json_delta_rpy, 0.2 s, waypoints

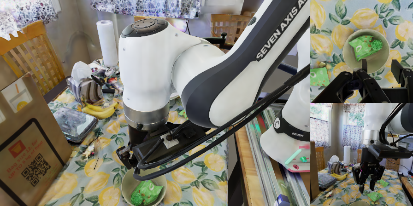R 431 194 222, 2 5 -100, 77 63 5, 44. Camera 369 456 664, 11 -75 -66, -99 -14 0

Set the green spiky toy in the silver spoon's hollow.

{"arm": {"position": {"x": 17.5, "y": 4.5, "z": -49.8}, "rotation": {"roll": -0.9, "pitch": 0.6, "yaw": -23.5}}}
